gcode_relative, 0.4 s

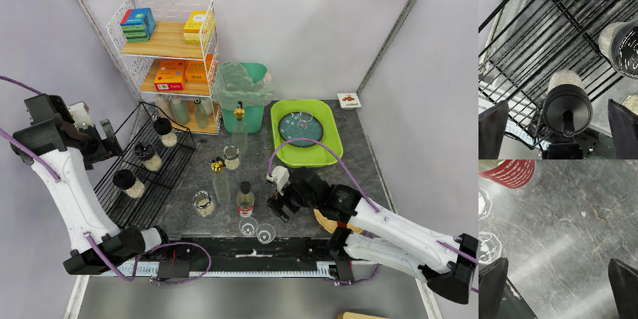R 143 -107 133, 37 55 -75, 84 -54 2, 84. L 209 418 319, 49 24 -84, 44 -90 0, 82. Camera -114 17 859, 50 2 -86, 0 -100 -2

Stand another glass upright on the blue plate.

T1 G91 G1 X-40.7 Y17.5 Z-9.1 A-0.9 B1.2 C3.8 S83.4
T2 G91 G1 X0.0 Y0.0 Z0.0 A0.0 B0.0 C0.0 S83.6
